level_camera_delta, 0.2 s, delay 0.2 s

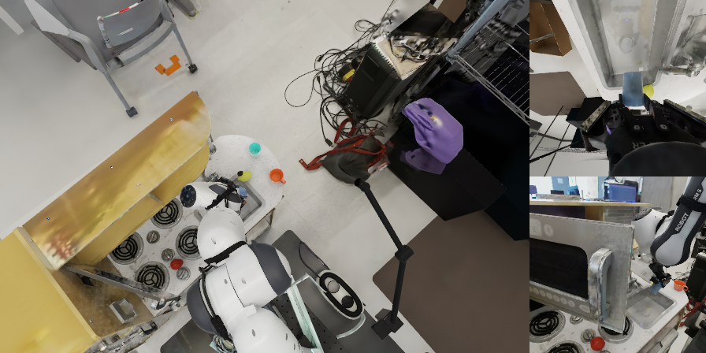R -96 1322 303, 38 90 23, -57 3 82, 48. Camera 1478, 0 96 27, 100 0 0

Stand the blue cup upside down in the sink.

R473592471462496556460
